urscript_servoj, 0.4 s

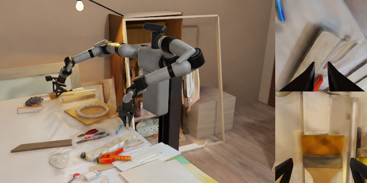R joints -10 86 -12 -84 71 44 -12, 441 -608 37, 40 -15 -90, -16 -98 9, 84. L joints -65 76 -76 -125 -22 -5 -67, 379 204 92, 0 1 -100, -67 74 1, 19. Torso joints 704. Base. Camera 1193 1409 805, -55 -76 -34, -81 59 0
servoj([-0.1815, 1.4969, -0.2165, -1.4584, 1.2385, 0.7653, -0.2089]) # right
rq_move(18) # right
servoj([-1.1336, 1.3300, -1.3346, -2.1765, -0.3871, -0.0958, -1.1756]) # left
rq_move(202) # left
set_torso([0.704])
set_base([0.000, 0.000, 0.0000])

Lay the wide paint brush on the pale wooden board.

servoj([-0.1815, 1.4955, -0.2149, -1.4556, 1.2358, 0.7685, -0.2147]) # right
rq_move(13) # right
servoj([-1.1336, 1.3494, -1.3243, -2.1531, -0.3813, -0.1406, -1.1688]) # left
rq_move(198) # left
set_base([0.000, 0.000, 0.0002])
